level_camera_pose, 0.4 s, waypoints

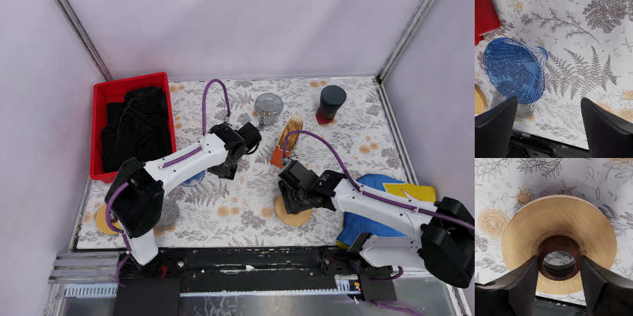R 162 833 282, -12 93 35, 96 2 29, 44. L -103 774 376, -34 86 38, 90 41 -15, 67. Camera 892, -2 88 48, 100 2 0
R540708320488593535596502529044 L474693344466586538590541485067

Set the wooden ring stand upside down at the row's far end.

R542709320491594533597500526000 L473692344465585540589543486067
